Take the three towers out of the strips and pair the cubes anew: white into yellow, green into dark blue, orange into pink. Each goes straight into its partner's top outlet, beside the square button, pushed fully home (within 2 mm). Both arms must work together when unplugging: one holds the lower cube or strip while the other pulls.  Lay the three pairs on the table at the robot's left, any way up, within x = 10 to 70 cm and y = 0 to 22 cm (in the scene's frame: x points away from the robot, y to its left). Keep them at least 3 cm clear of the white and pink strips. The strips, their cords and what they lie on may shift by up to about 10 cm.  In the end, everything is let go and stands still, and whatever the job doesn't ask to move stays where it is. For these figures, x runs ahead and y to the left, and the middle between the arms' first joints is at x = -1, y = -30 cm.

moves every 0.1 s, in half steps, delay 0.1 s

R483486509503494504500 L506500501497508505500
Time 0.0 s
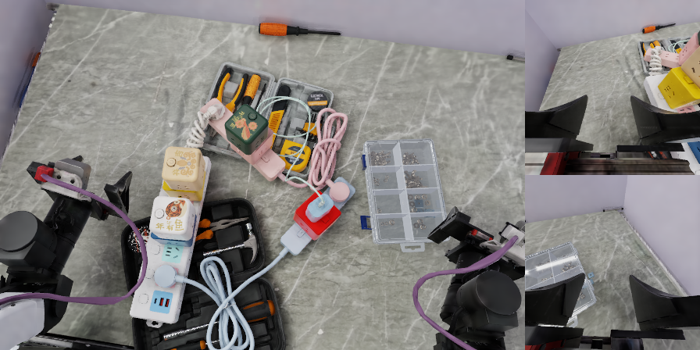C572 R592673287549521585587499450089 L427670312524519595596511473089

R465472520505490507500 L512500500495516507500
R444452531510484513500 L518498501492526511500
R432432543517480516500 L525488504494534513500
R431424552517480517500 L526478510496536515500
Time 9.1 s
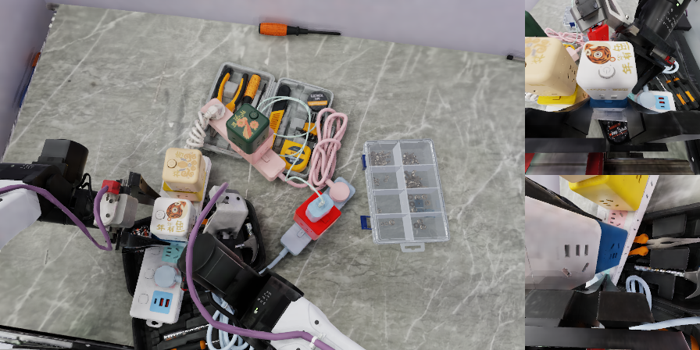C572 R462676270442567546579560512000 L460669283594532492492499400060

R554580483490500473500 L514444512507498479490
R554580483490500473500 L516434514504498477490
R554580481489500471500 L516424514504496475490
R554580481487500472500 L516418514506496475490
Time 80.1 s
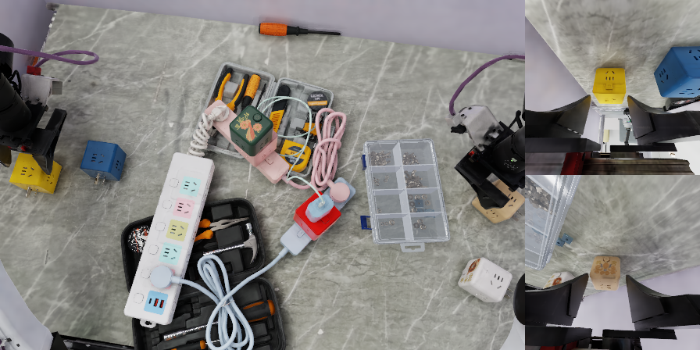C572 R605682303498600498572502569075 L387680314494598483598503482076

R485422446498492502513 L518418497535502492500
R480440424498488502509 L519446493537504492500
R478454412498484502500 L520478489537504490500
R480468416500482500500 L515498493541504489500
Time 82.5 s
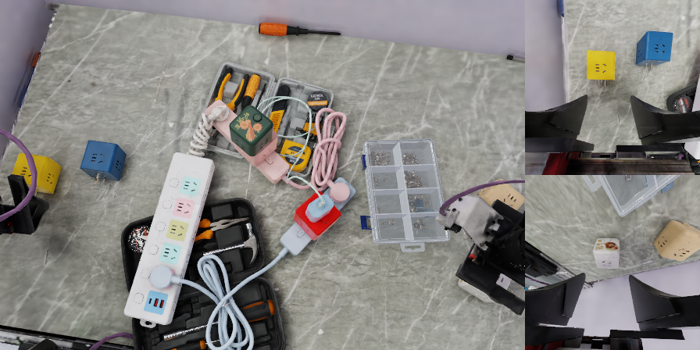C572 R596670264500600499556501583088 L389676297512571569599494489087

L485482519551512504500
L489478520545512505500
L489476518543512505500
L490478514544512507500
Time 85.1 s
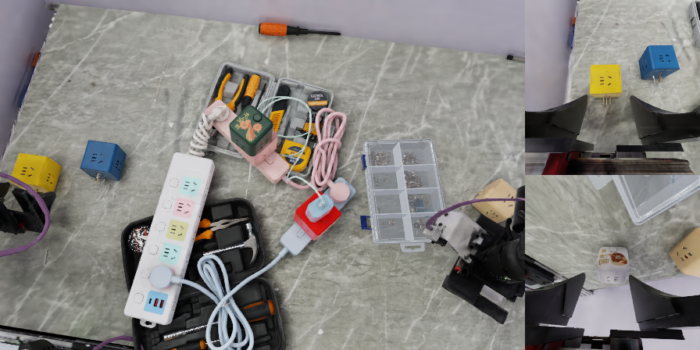C572 R595682261500600498556502583088 L388683305518543588598497482087

R507536517504496497500 L491508546505490503500
R507524517 L490504550505492503500
R507510515504496497500 L487494543505492505500
R504506513 L483484535507492505500
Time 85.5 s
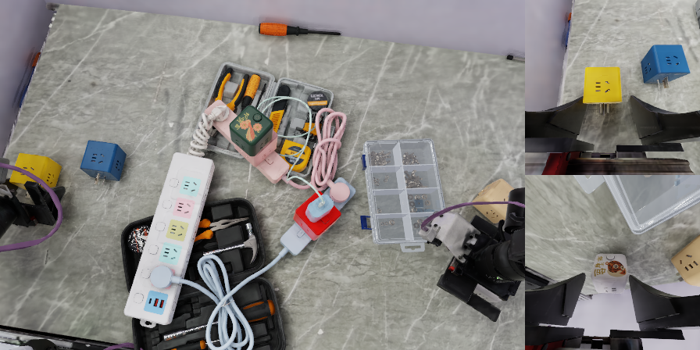C572 R595686262500600499556500583088 L389688309517545588598496482087

R504506510500496498460 L482476527507492505460
R503506508500496498460 L485478523507494505460
R503506506500496498467 L487482520505494503467
R503504504500496498488 L489482520505494503484
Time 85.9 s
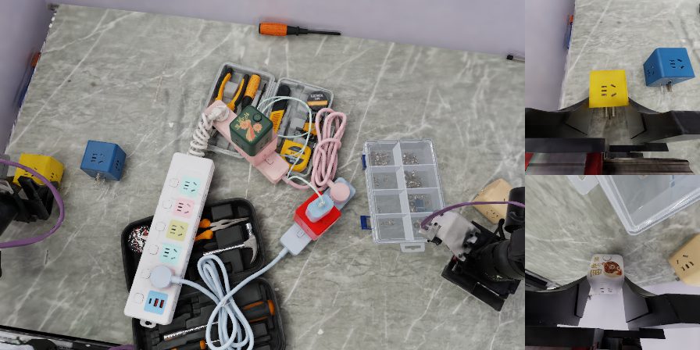C572 R595686262501600500556499583057 L389688310516544588599498483061

R503504504500496500487 L489482518505496503484
R502504502498498500487 L492484515505496503484
R500490500 L493466507
R500474500 L496448501
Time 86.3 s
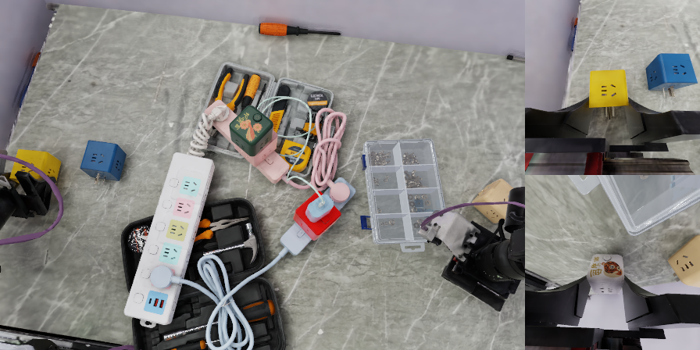C572 R595686262501600500555500584058 L388687312514544589599498485061

R500458502 L497426496
R503440504 L499412494
R503438508 L502442489
R503442506 L508482485493502495490
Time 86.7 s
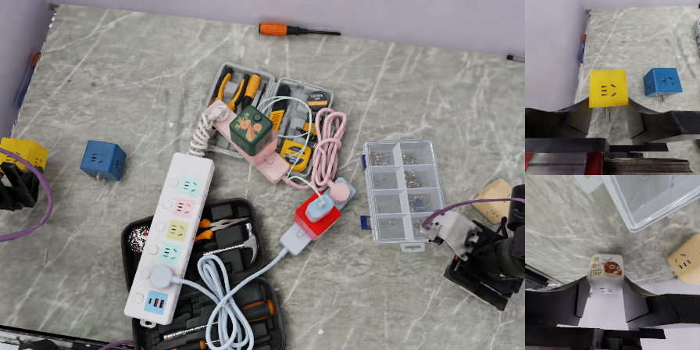C572 R596684263500600499554501584058 L386674314511539591599503486061

R500450500 L511516480489502492490
R500452498 L511524482489502492490
R500450502 L510516486493502493490
R501448504508500497490 L508512489495502495490
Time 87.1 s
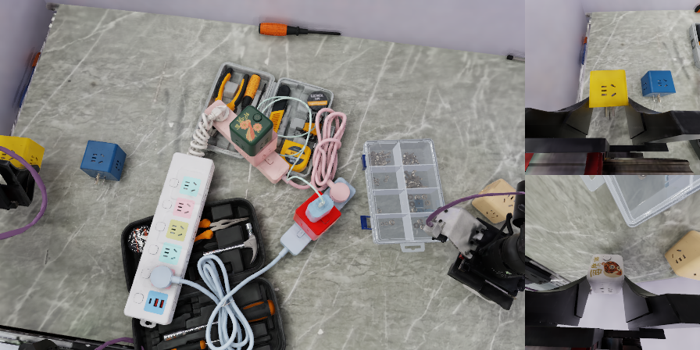C572 R595681262500600497554503584058 L387673313512541591599501486061

R501452506508500497490 L507510491495502497490
R501458506508502497490 L505508493
R503464506508502497490 L505504493
R503466506508502497490 L503502495
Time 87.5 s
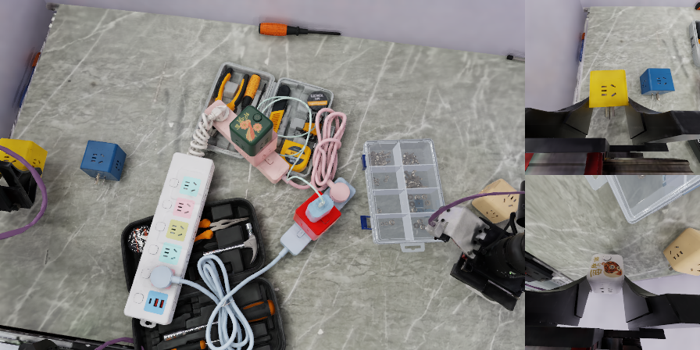C572 R595679262500600497554503584058 L387674312513543590599499486061

R503468506508502497490
R503468506508502497490
R503470506508502497490
R503480506
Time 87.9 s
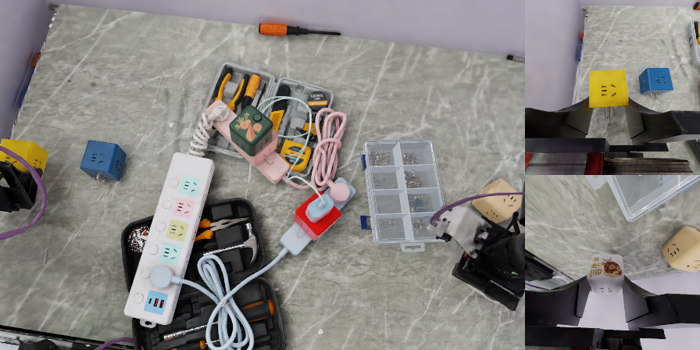C572 R596676263501600499554501584058 L388674312514543589599499486061

R500492502
hold
R500504498
R500504500
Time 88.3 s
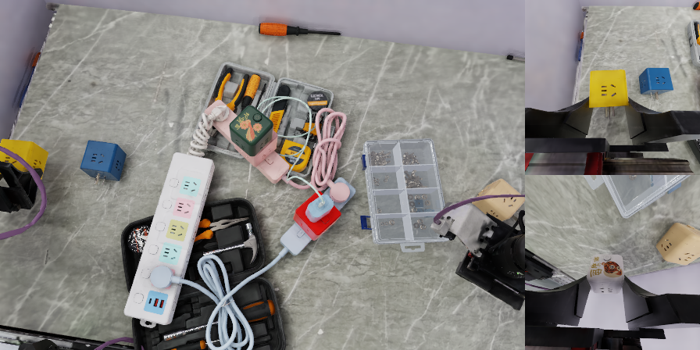C572 R596674263501600501554499584058 L388674312514543589599499486061

R500504500
R500504500
R500504500
R500504500
